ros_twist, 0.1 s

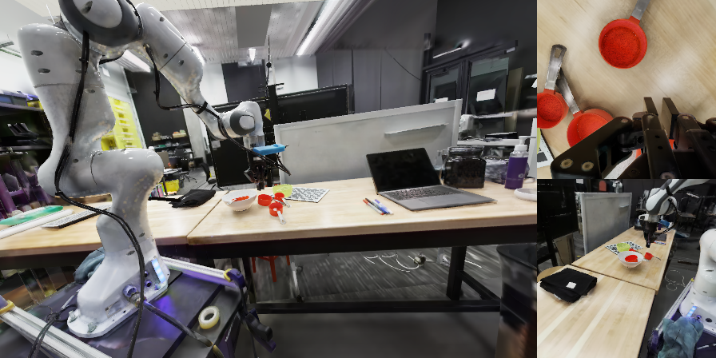R 419 -217 128, 0 0 -100, -88 48 0, 13. Camera -278 -554 342, 90 38 -23, 36 -93 -13

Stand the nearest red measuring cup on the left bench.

twist: {linear: {x: 0.004, y: -0.107, z: -0.011}, angular: {x: -0.02, y: 0.00, z: -0.63}}
gripper: {position: 0.053}
